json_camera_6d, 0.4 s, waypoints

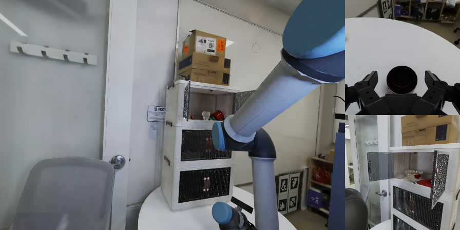R 382 551 692, 66 57 49, 57 5 -82, 80. Camera 628, 6 -100 -3
{"arm": {"position": [0.382, 0.551, 0.692], "rotation": [0.492, -0.821, 0.292, 0.571, 0.051, -0.820], "gripper": 0.080}}

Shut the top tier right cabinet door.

{"arm": {"position": [0.415, 0.421, 0.782], "rotation": [0.517, -0.788, 0.335, 0.720, 0.188, -0.668], "gripper": 0.080}}
